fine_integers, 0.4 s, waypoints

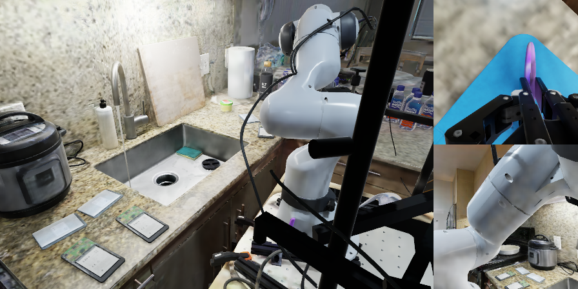R 68 -671 28, -15 22 -96, 82 58 0, 12. Camera -89 639 577, 42 -78 -47, -88 -48 0
6752,-67082,2799,-13292,-25718,-1892,1181

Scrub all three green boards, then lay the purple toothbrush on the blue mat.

6716,-67643,1993,-13358,-25707,-1791,31
